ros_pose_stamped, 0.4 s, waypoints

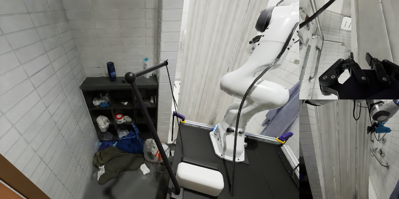R 762 -192 850, 61 48 -62, -61 79 1, 41. Camera -629 279 1121, 78 24 -58, 29 -96 0
pose: {position: {x: 0.7618, y: -0.1917, z: 0.8501}, orientation: {x: -0.287, y: 0.854, z: 0.146, w: 0.408}}
gripper: {position: 0.0410}

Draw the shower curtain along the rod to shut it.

pose: {position: {x: 0.7626, y: -0.1944, z: 0.8561}, orientation: {x: -0.286, y: 0.852, z: 0.138, w: 0.415}}
gripper: {position: 0.0404}
